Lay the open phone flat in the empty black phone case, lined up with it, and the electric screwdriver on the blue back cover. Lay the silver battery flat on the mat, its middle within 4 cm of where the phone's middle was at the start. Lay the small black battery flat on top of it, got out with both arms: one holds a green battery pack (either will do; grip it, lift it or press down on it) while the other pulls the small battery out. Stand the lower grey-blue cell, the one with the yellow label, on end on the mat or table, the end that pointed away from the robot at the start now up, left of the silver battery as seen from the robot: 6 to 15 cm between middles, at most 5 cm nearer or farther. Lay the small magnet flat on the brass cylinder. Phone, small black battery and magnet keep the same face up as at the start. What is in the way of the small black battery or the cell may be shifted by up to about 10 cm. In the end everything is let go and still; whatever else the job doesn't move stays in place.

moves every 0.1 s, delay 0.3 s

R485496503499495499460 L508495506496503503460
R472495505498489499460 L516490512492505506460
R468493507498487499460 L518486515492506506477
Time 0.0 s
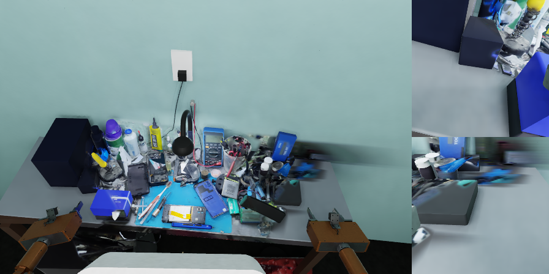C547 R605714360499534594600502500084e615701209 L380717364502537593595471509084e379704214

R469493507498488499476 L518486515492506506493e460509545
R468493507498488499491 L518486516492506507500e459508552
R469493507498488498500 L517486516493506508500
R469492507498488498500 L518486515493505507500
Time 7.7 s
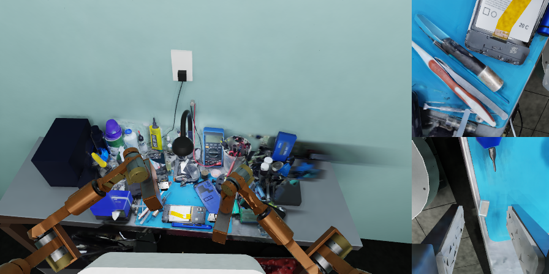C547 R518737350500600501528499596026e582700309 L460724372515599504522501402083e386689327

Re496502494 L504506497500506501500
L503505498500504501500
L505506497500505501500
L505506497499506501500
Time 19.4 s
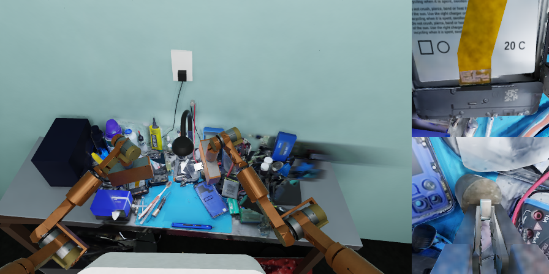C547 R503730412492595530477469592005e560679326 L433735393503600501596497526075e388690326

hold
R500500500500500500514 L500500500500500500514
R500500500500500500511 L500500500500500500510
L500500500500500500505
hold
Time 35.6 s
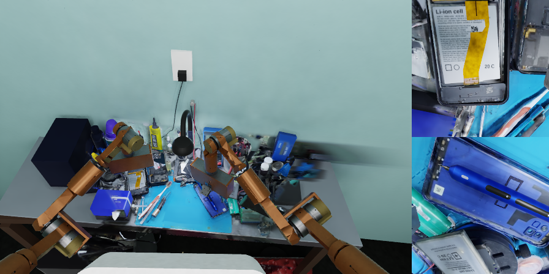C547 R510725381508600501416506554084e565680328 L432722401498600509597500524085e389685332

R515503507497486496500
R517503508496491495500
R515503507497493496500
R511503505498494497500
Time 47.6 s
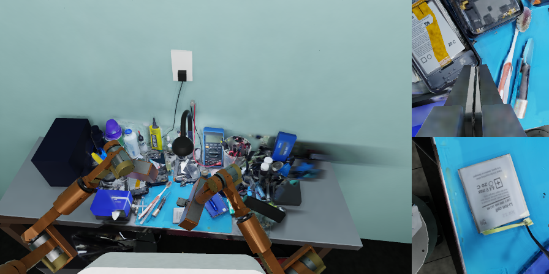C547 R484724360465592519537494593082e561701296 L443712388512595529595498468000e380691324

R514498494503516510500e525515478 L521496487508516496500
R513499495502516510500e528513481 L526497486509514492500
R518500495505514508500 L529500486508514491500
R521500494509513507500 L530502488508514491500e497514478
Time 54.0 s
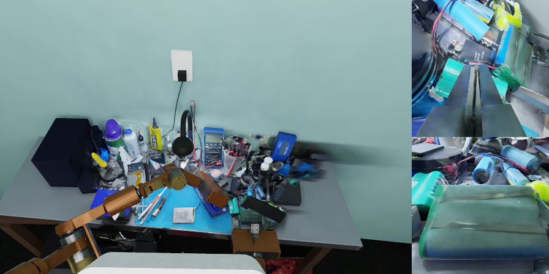C547 R545736364503523597600500497082e602713233 L528727378575567504537463415000e405687327

R500500500500500500488
R500500500500500500488
hold
hold
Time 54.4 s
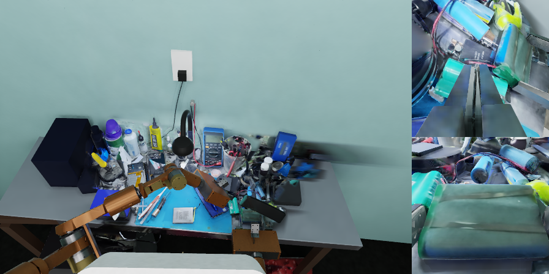C547 R546736364503523597600500497073e603713232 L528727378575567504537463415000e405687327

R503493496
R506487492
R515491487
R523498484
R526501483500499500490
R523500485
R516500489
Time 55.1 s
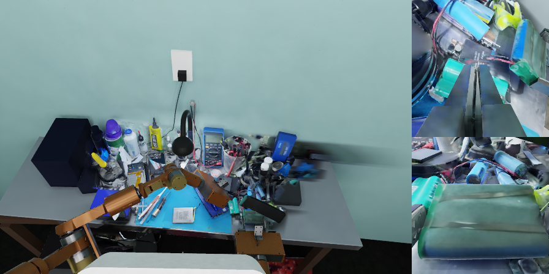C547 R551733359503524597600500497073e607711228 L528727378575567504537463415000e405687327

R514500494
R513501497
R511501498
R508501498
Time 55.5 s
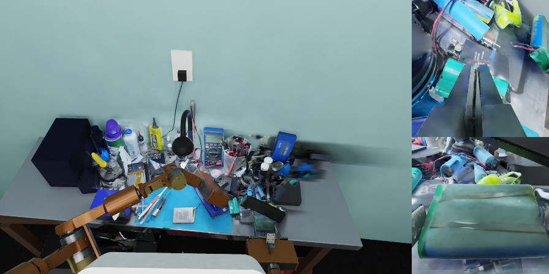C547 R558734354502524597600500498073e615709223 L528727378575567504537463415000e405687327

R507501498
R505502499
R503503500
R503504500
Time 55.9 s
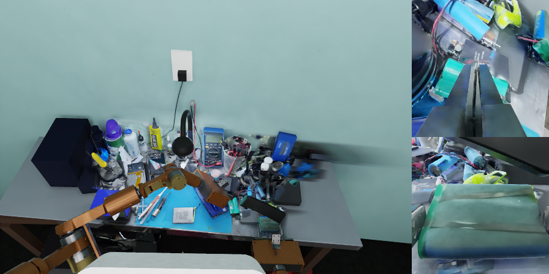C547 R562734354502524597600500498073e618708222 L528727378575567504537463415000e405687327

R503504500
R503504500
R501502500
hold
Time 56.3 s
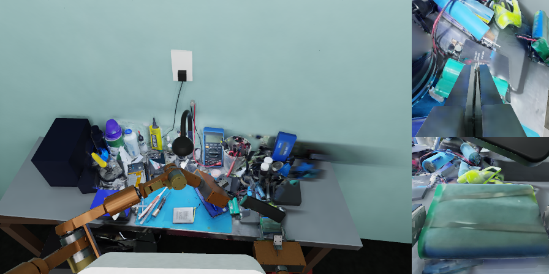C547 R563735354502524597600500498073e619707222 L528727378575567504537463415000e405687327

hold
hold
R500500500500499500514
R500500500500499500512
R500500500500500500505
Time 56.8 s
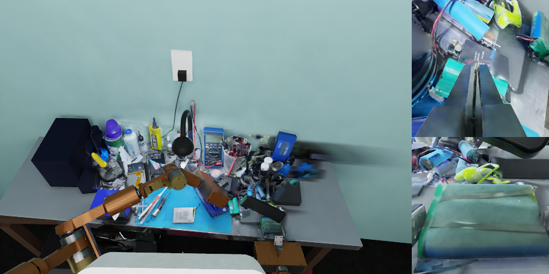C547 R564736354502524597600500498073e619707222 L528727378575567504537463415000e405687327

hold
hold
hold
hold
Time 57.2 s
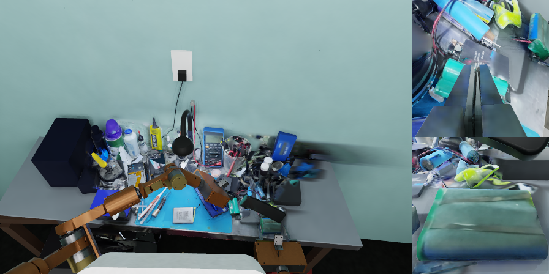C547 R564736354502523597600500498084e620707221 L528727378575567504537463415000e405687327

hold
R500497485
R500494470
R500497477
R487494491497502500500 L503506500
R473489497496503500500 L506512500e503495504
R474489499497502502500 L504510501e501494506
R476494507496503501500 L502507501
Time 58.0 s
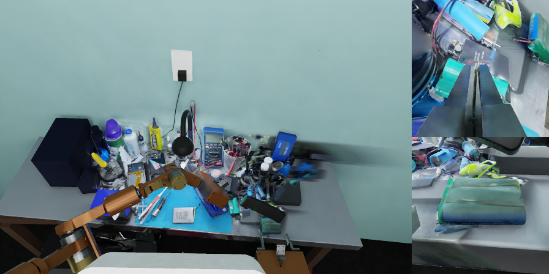C547 R564734346503524597600499498084e620704215 L527727379575567504537463415000e405686327

R471496513494505501500e454511512 L502507500
R475497512495504502500e461509513 L502506500
R478501514494504502500 L501505500
R481504516493505501500 L500505500e498496505
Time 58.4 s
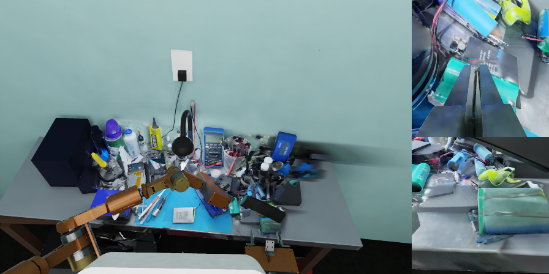C547 R552730348508531595600499492084e605708217 L529731380574567505538464415000e405685328

R481503516495504501500 L500504500e497495506
R489501509497502501500e496508524 L499503500
R492501507498502501500e503508526 L500502500
R492502509498502500500 L500502500
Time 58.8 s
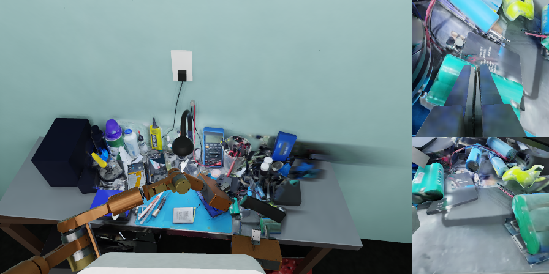C547 R543731354513539591599500486084e592711225 L530733378575566504537463415000e406685328

R491502508497502500500 L500502500
R493502506 L500502500
R494501505498501500500e504505522 L500502500e497495506
R496501504e508506524 L500501501e497494507
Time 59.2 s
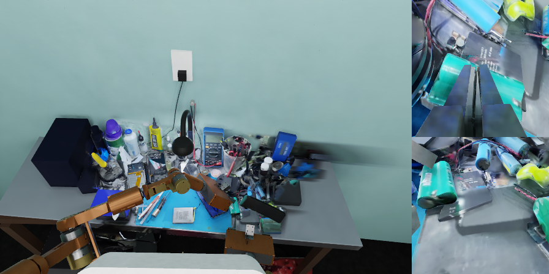C547 R541732357515542589599500484084e589713233 L530733379575566504537462415000e405684329

R496500505499501500500 L499502501
R496501504 L499502500
R496501504e503503516
R496501503499501500500e505503519 L499502500
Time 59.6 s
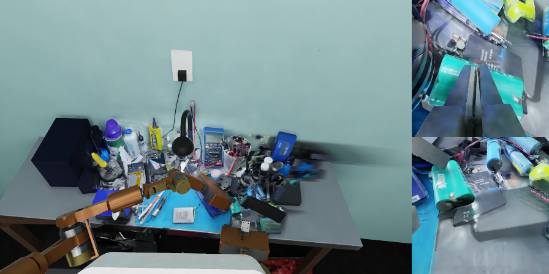C547 R539733359517545588598499482084e589714240 L530733379575566504537463415000e405683330

R498500503 L499502500
hold
hold
hold
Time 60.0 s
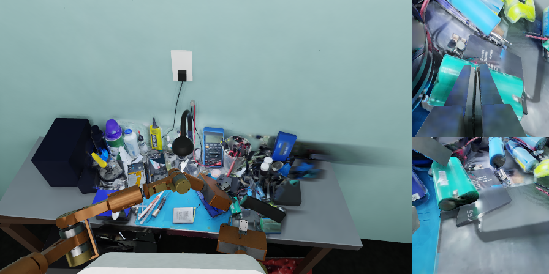C547 R537733360517546587598500481084e589715244 L531733379575566504537463415000e405683330

R500500500500500500460
R500500500500500501460
R500500500500500500460
R500500500500500500460
